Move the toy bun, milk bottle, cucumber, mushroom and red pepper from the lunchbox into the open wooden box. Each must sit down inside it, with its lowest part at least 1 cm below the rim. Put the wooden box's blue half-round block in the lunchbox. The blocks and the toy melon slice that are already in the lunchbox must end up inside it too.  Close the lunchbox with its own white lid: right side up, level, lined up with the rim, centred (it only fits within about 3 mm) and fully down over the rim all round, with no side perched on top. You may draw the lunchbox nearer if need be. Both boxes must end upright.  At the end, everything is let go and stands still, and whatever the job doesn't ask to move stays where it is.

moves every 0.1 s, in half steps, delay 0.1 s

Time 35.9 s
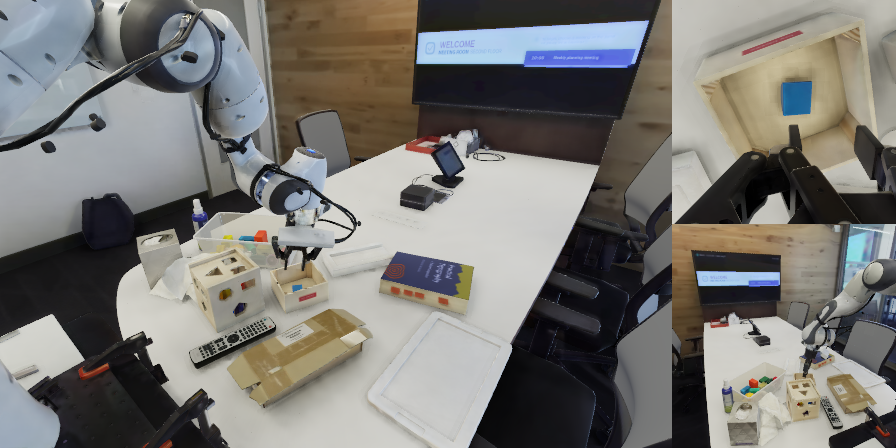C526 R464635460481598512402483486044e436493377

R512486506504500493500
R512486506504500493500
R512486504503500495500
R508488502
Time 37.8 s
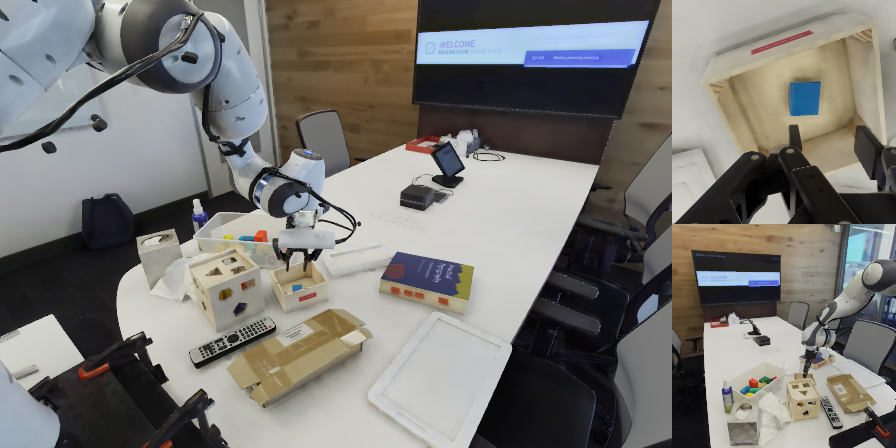C526 R466637460485598513402487484044e436494377

R511584519
R511576519
R512556520
R512544520
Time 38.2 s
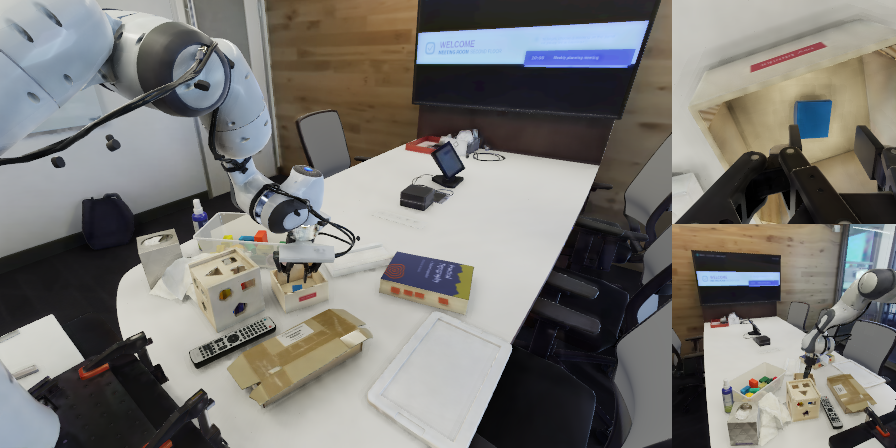C526 R465647460485598513402487484044e437500379

R512536520
R511536519
R509538518
R510536516
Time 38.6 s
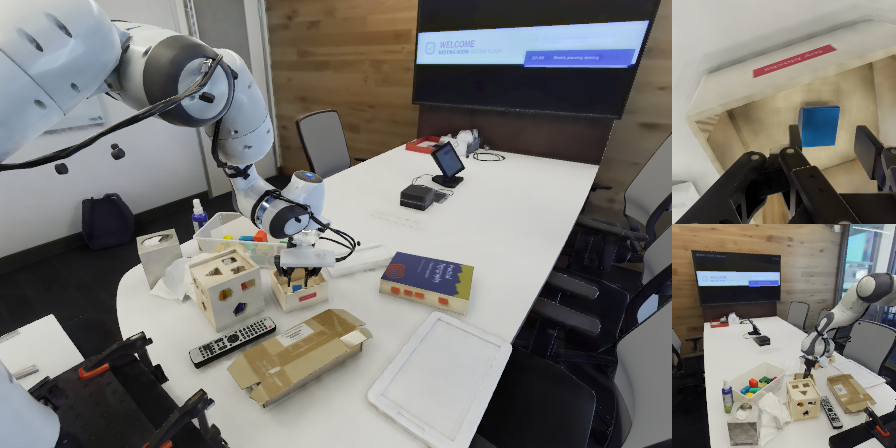C526 R466650460485598513402487484044e438503380

R508536515
R508536515
R506530510502498501500
R504522506499498502500
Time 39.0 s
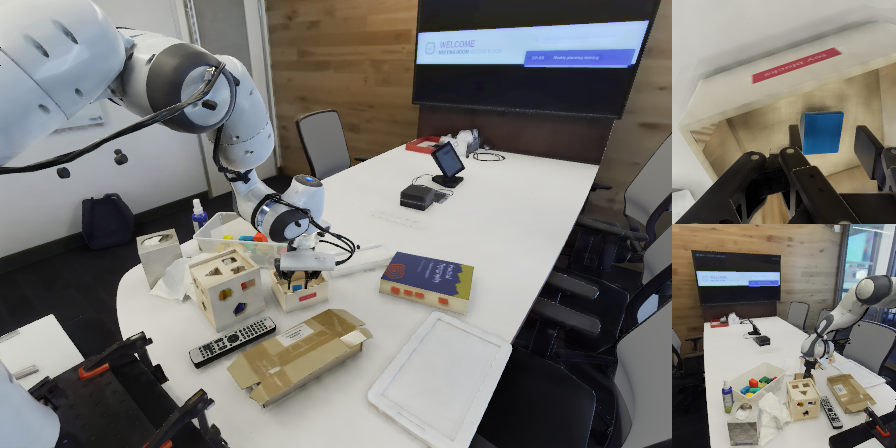C526 R465652460485598513402487484044e438505380

R503518504
R504516506
R504516506
R504516506
R504516506
R504516506
R503514508
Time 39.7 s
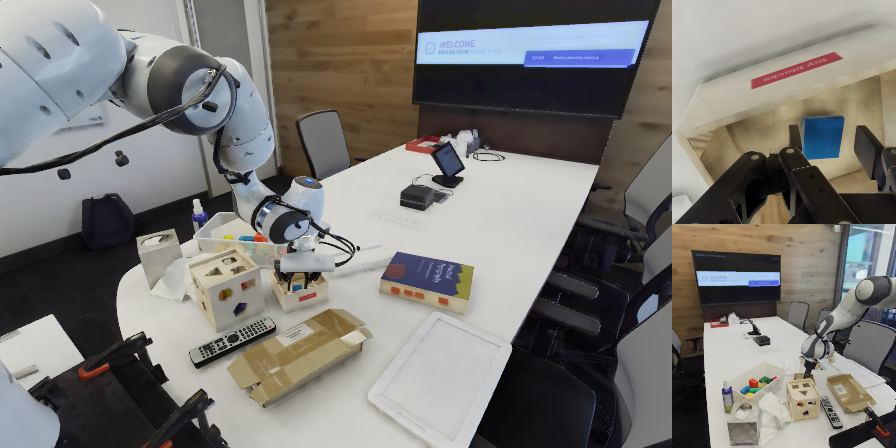C526 R465653460485598513402487484044e438506381

R503512508
R502508505
R500502504
hold
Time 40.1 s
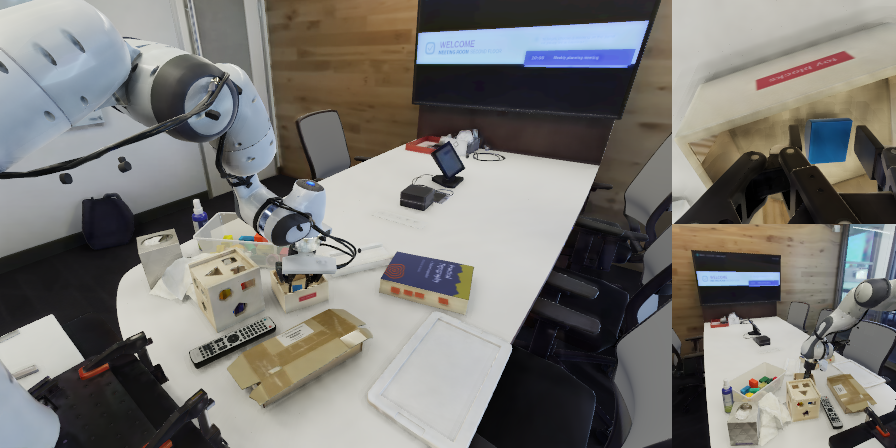C526 R466655460484598513402487483044e438508381

hold
R498496499
hold
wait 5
R496498498500500500460
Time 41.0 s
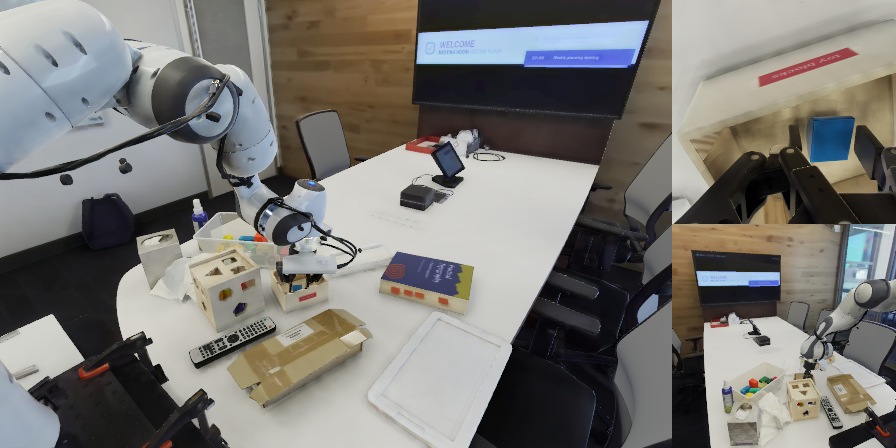C526 R466655461484598513402486483044e438509381

R496498498500500500460
R496498498500500500460
R496498498500500500470
R496498498500500500471
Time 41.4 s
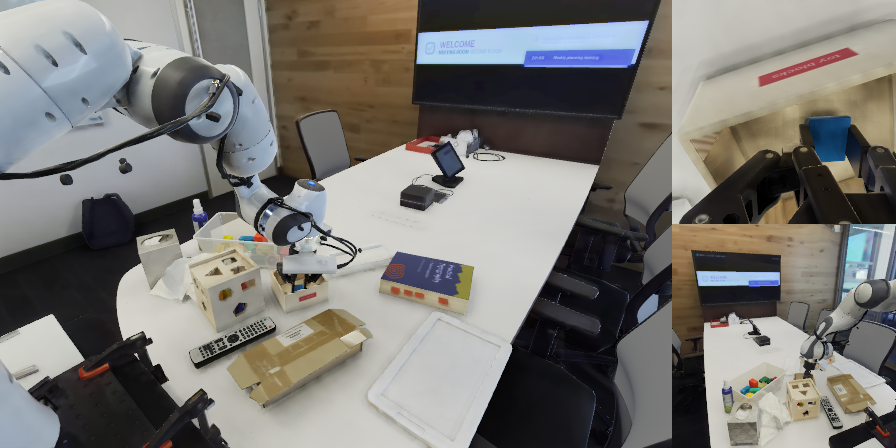C526 R466655461484598513402486483029e438509381

R497498496500500500471
hold
hold
hold
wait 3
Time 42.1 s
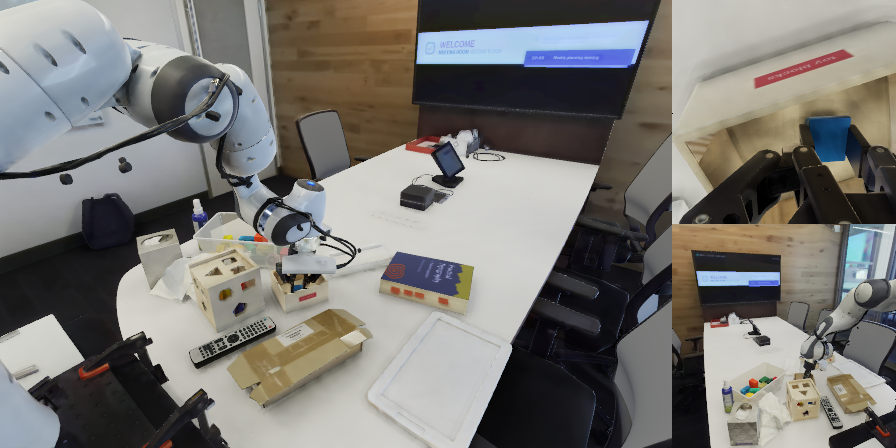C526 R465655460484598512402486483029e438508381

R504498502
R504498502
R505498503
R504498502
R504500502
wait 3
R497464492499502502490
R491424482
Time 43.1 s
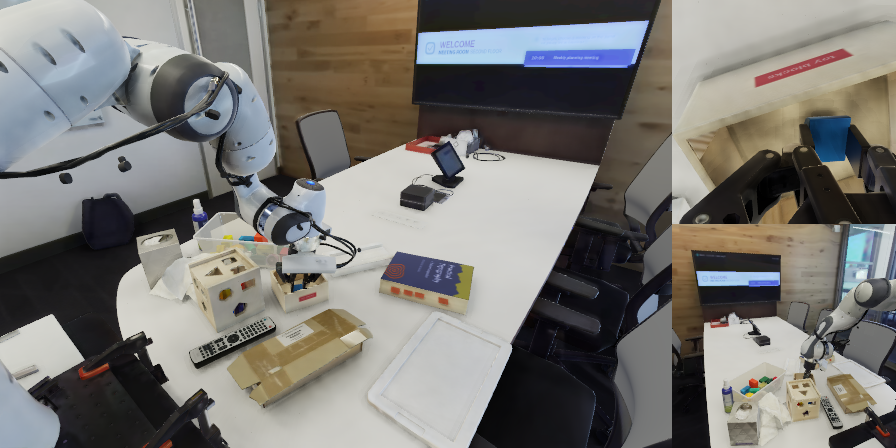C526 R466654460484598513402486483029e438506380

R488410483
R488406485
R484390492
R479376496496504504490
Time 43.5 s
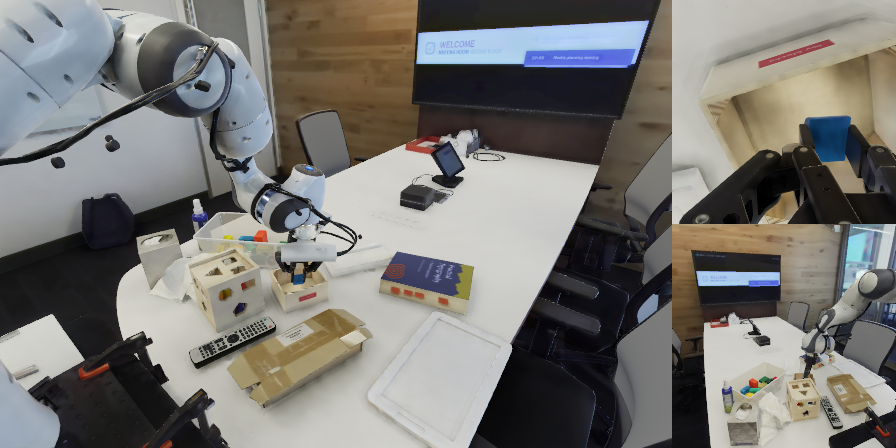C526 R467644460485598514402488482029e437498378

R477380511496504504490
R476388521496506504490
R465404552497514505490
R454418578500520504490
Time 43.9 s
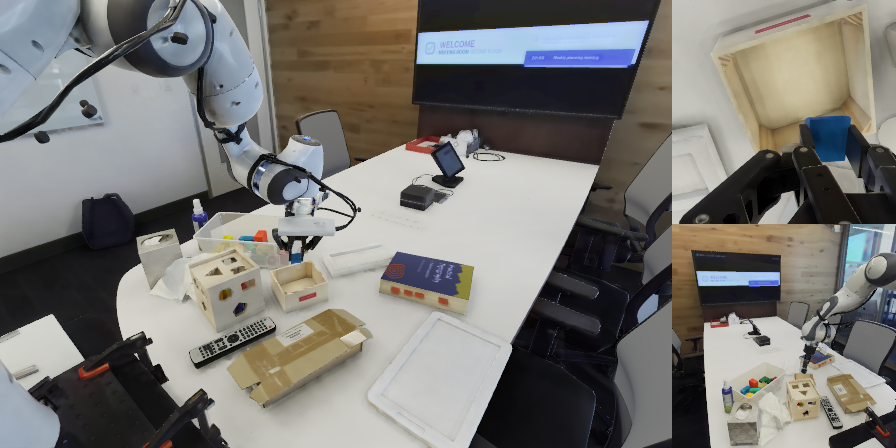C526 R465625464486598514402488483029e433487376

R444446593503522504490
R442470601503522504490
R445490600503520504490
R451504601503520504490
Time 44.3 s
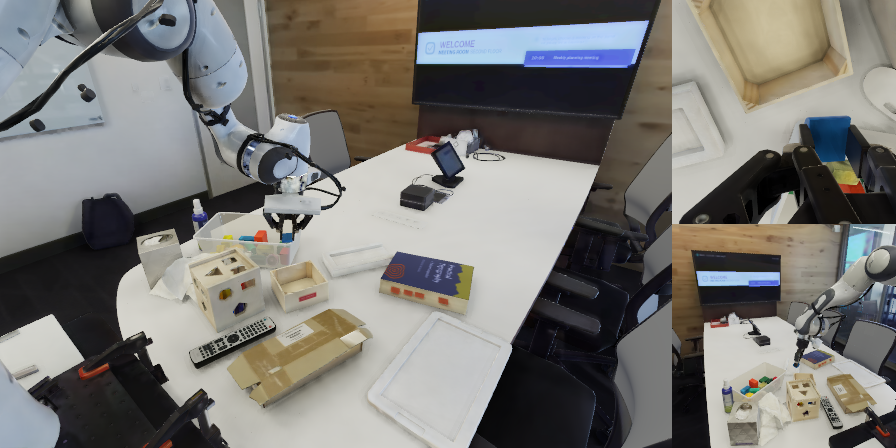C526 R457617476487598518401489491029e428485378

R455516603503520504490
R457522602503520504490
R456528605503520504490
R456530608503522504490
